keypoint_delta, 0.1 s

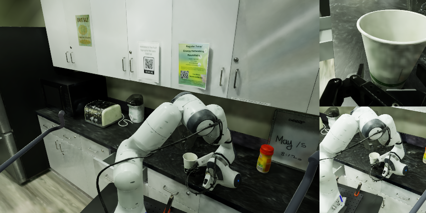R 193 809 1016, -55 37 75, 82 3 58, 88. Camera 841, 0 36 93, 100 0 0

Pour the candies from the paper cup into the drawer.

R489505509502504503512499504
